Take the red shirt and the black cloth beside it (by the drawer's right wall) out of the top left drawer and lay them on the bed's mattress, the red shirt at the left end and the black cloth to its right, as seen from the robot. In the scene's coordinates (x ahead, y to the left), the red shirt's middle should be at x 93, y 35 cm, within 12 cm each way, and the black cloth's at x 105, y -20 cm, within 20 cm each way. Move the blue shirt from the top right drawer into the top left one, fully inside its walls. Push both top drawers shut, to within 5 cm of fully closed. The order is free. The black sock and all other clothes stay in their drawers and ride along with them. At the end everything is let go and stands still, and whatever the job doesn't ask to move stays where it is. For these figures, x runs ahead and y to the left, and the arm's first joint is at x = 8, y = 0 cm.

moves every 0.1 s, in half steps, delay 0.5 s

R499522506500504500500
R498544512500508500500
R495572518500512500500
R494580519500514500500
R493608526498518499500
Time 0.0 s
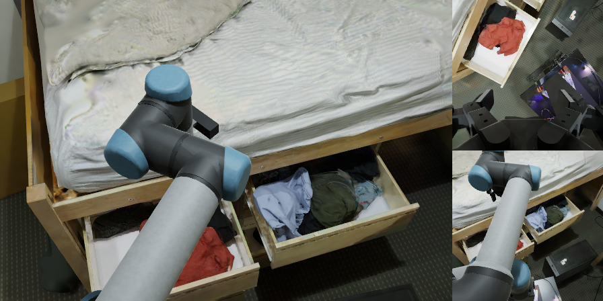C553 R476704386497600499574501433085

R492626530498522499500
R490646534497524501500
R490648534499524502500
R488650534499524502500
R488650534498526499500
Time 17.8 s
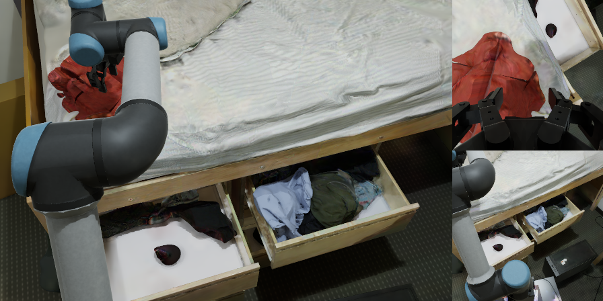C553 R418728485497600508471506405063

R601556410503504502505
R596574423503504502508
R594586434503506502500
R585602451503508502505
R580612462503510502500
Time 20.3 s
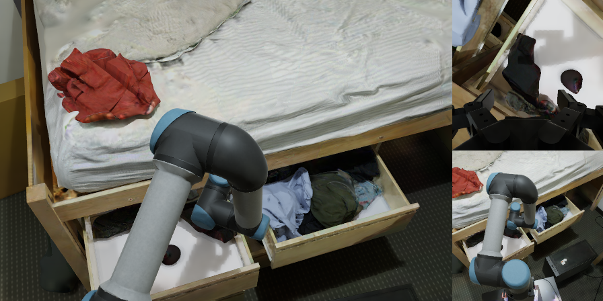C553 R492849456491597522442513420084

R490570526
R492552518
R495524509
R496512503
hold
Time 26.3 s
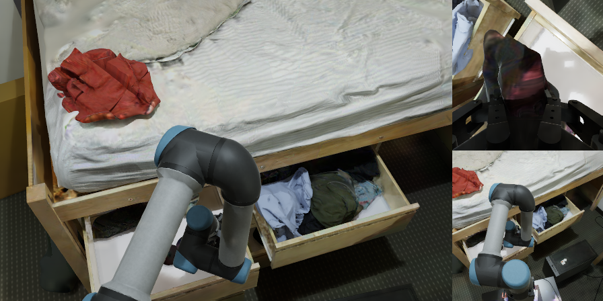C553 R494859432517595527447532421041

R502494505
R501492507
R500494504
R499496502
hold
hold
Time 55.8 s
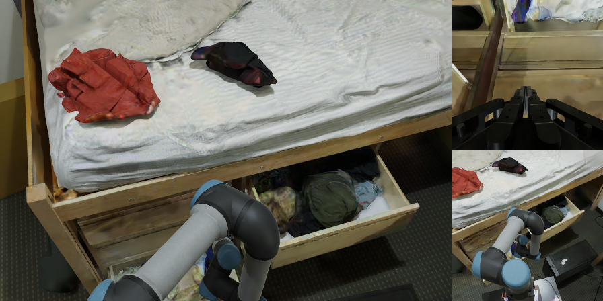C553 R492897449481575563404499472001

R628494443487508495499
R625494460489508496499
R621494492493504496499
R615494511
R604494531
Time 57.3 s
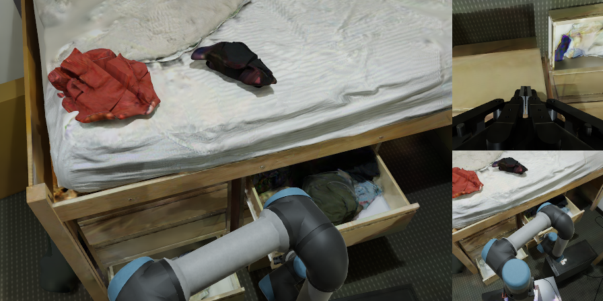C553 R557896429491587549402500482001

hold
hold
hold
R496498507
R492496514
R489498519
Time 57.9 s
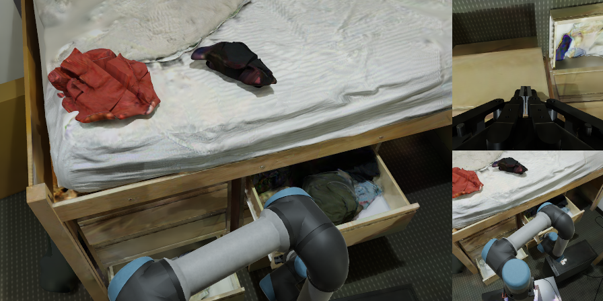C553 R558896430491587549402500482001

R492498518
R494500519
R493502517
R494502519
R492502518
R490504522
R489504524500502500499
R487504532502502501499
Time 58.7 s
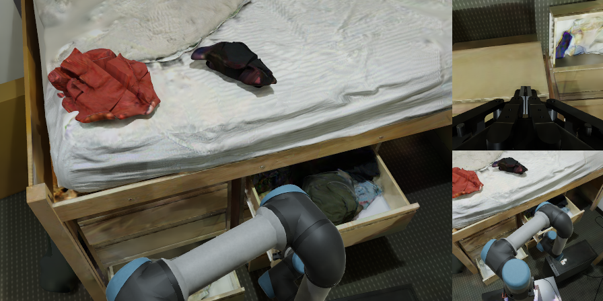C553 R556895434491586550402500482001

R483504534503504502499
R481504547506502501499
R476504555506504501499
R471504569509502500499
R469504576508504502499
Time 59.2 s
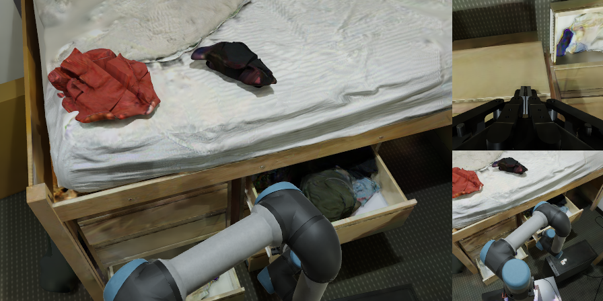C553 R555895438492586550401500483001

R465504588511504501499
R463504596511506501499
R460504601512506502499
R459504606512506502499
R459504606512506502499
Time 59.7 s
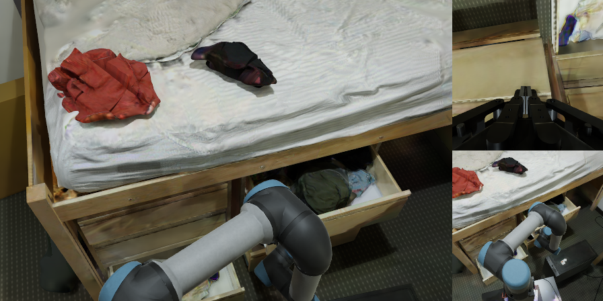C553 R552895450493584554401500486001

R458502607512506502499
R460504601509504500499
R461504599506502501499
R464506590
R466506582
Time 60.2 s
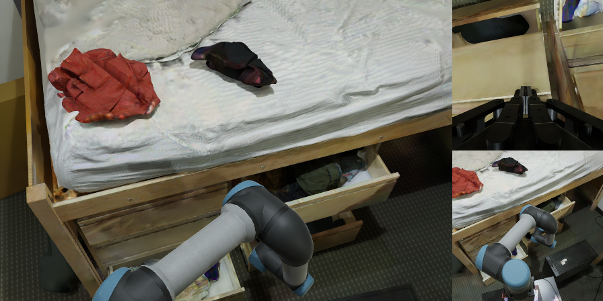C553 R545895472494578562400500490001

R469506568
R471506560
R475508548
R478508543
R482508529
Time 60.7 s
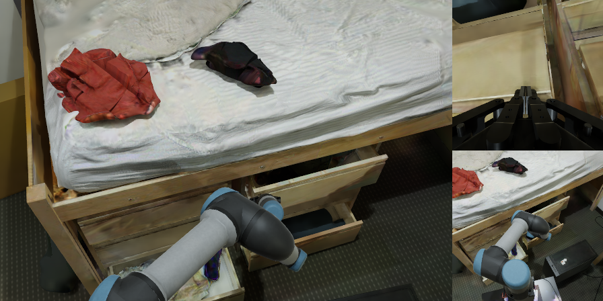C553 R537894495495574567400500493001

R484508521
R489508508
R492510502
R493510496
R493508496
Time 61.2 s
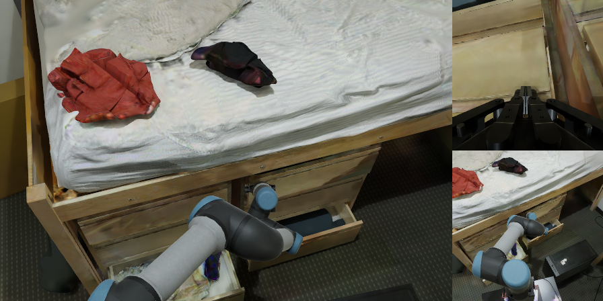C553 R533894508495574567400500493001

R494508494
R493508496
R497504498
R497504498
hold
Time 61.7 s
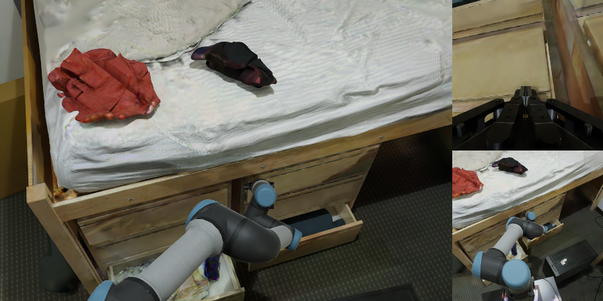C553 R532894510495574567400500493001

hold
hold
hold
R505500487
R507500474
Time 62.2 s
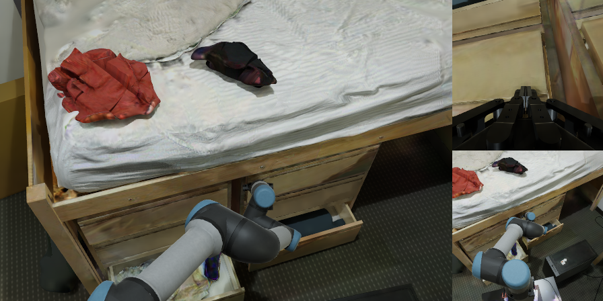C553 R532895510495575566400500493001

R514494450500500500514
R519486437501500498509
R521470418503500499540
R518456410503500499534
R514450414502500501540
R511454426500500500540
R509466450501500498540
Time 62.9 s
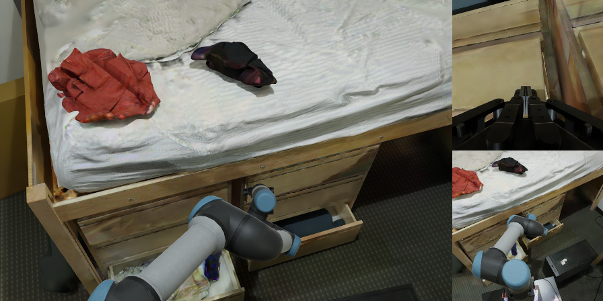C553 R532896503495575566400500493007

R509474464501500498536
R510484487503500499524
R508488498502500501511
R506492506
R503494502
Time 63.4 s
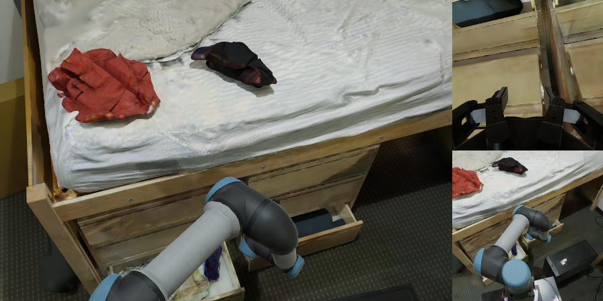C553 R534889484495575566400499493055

R505494503
R505494503
R503494502
R502496501
hold
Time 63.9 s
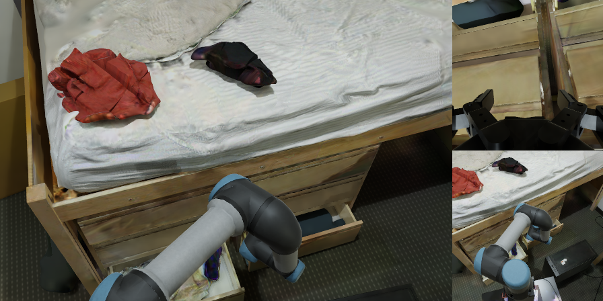C553 R535887481495575566400500493085

hold
hold
hold
hold
hold
hold
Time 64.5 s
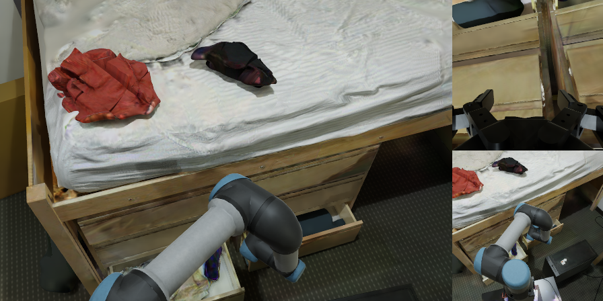C553 R535886481495574567400500493085

hold
hold
hold
hold
hold
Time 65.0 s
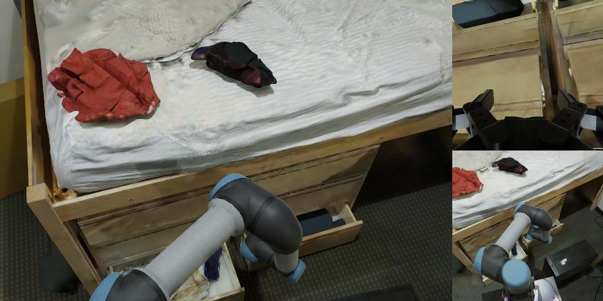C553 R535886481495574567400500493085

hold
hold
hold
hold
hold
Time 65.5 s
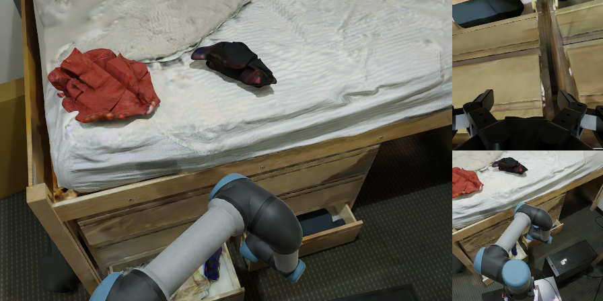C553 R535886481495574567400500493085

done
